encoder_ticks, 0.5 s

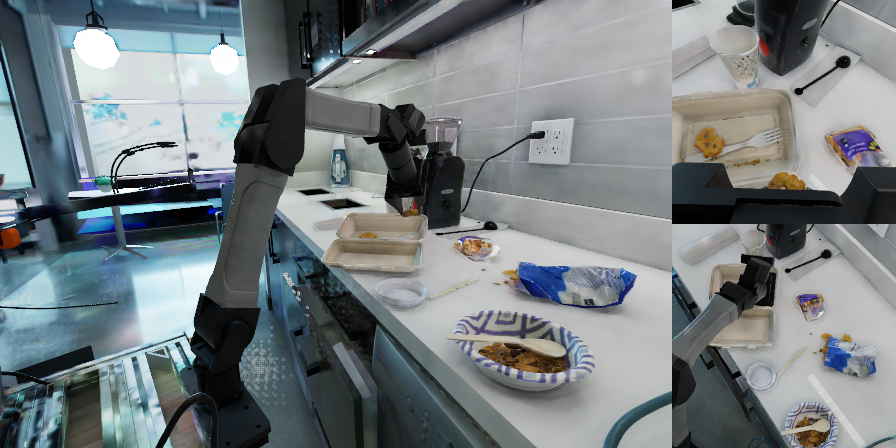R joints 7 112 106 -38 -12 -17, 508 84 117, 67 30 -68, 46 -89 7, 41. Camera -103 -444 283, 58 78 -23, 80 -60 -4
2126,3320,3249,1620,1909,1853,41

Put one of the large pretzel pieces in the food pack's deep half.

2209,3375,3297,1663,1905,1901,39
